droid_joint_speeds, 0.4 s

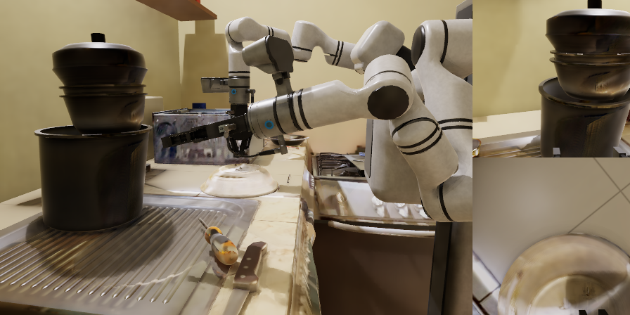R joints 103 85 -139 -35 -79 -98 259, 408 -65 89, 1 0 -100, -60 -80 -1, 16. L joints -1 -108 43 121 107 75 -152, 430 327 182, 94 -25 -25, -25 -97 1, 62. Camera 213 907 262, 20 -96 -18, -98 -20 -1

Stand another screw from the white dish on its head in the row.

[0.00, 0.01, 0.02, 0.01, -0.02, -0.01, 0.00, 0.75, 0.00, 0.00, 0.00, 0.00, 0.00, 0.00, 0.00, 0.00]
